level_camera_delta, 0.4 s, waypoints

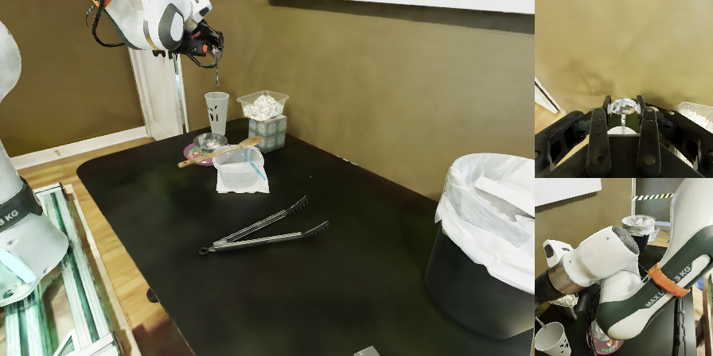R -182 147 1080, 35 53 77, 91 -2 -41, 37. Camera 500, 3 56 83, 100 -6 0

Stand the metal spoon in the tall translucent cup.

R502620509496500502464
